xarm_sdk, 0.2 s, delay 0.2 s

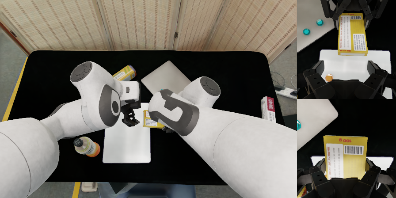R 426 -66 101, -1 34 -94, -100 -7 -1, 72. L 435 50 170, 2 -36 -93, -100 -6 0, 85. Camera 183 -19 852, 41 3 -91, 3 -100 -2
right.set_servo_cartesian([425.7, -66.4, 100.6, -179.4, 20.2, -85.9])
right.set_gripper_position(723)
left.set_servo_cartesian([434.7, 49.6, 169.6, 179.8, -21.2, -86.4])
left.set_gripper_position(849)

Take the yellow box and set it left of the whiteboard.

right.set_servo_cartesian([436.6, -44.0, 104.3, -180.4, 20.9, -87.0])
right.set_gripper_position(323)
left.set_servo_cartesian([434.6, 49.7, 169.6, 179.8, -21.2, -86.4])
left.set_gripper_position(848)
